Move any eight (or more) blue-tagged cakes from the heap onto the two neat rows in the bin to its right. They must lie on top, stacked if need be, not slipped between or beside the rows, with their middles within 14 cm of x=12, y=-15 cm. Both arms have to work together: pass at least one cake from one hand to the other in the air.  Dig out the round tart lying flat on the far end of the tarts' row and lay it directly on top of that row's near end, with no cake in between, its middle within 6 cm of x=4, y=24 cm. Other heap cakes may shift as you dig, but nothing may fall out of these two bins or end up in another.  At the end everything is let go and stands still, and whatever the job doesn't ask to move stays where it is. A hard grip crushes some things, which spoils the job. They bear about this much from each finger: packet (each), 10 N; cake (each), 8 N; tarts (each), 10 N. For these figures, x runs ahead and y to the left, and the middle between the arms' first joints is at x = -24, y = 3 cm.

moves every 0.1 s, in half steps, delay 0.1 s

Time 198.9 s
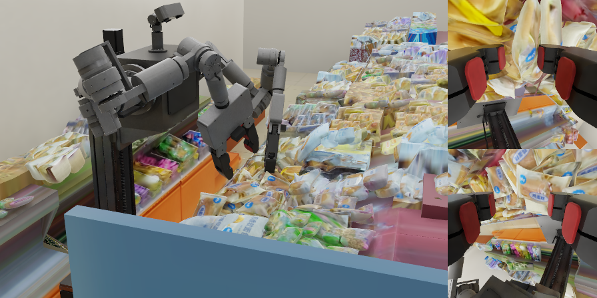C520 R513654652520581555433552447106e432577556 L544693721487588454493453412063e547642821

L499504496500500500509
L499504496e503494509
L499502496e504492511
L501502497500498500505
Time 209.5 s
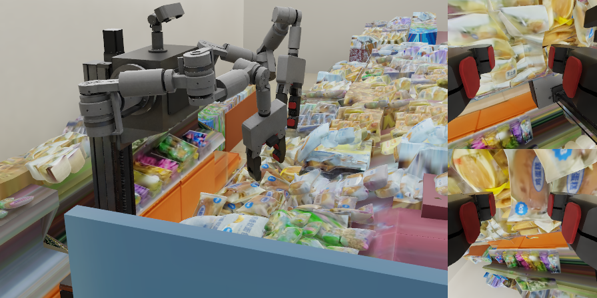C520 R542688721510588547425537446106e484591618 L567667783491597476442475422106e548605851

R503502503
R501502504
R501500504
R503500503
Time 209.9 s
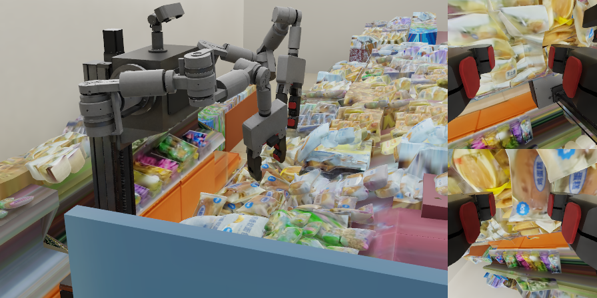C520 R543688722510588547425537446106e484592620 L567667783491597476442475422106e548605851

R503500503
R504500505
R502500506
R501500504
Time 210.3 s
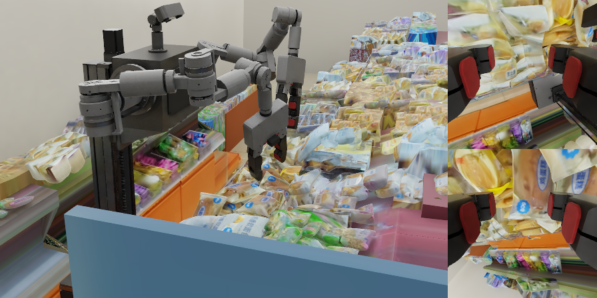C520 R543688723510588547425537446106e484592621 L567667783491597476442475422106e548605851

R503500503e502514510
R504500505e502516510
hold
R503500503
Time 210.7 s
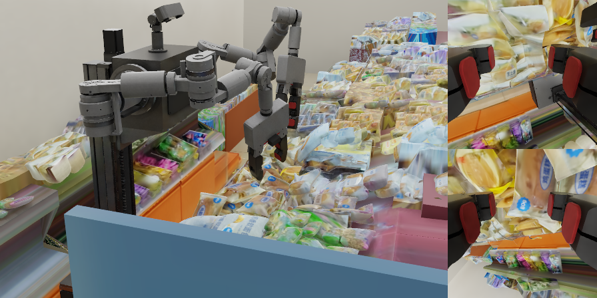C520 R544688723510588547425537446106e484594622 L567667783491597476442475422106e548605851

R503500503
R503500503
R503500503
R501500504
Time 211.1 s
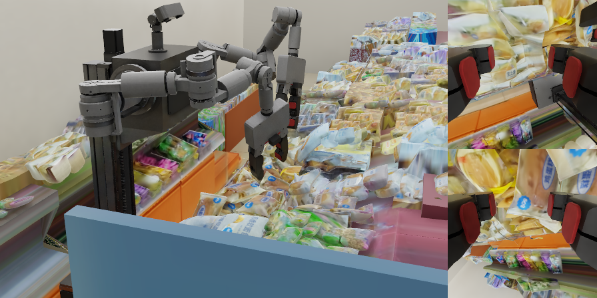C520 R545688724510588547425537446106e484594623 L567667783491597476442475422106e548605851

R502500506
R504500505
hold
R501500504
